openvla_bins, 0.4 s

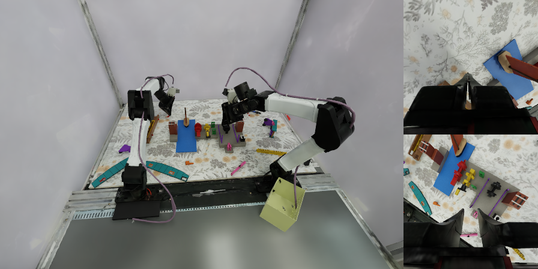R 120 -62 856, -51 15 85, 80 -28 53, 35. L -208 -141 1108, 36 44 82, 80 31 -51, 3. Camera 707, 0 -73 -69

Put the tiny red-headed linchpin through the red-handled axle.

110 140 96 181 111 116 80 146 135 95 95 111 84 0
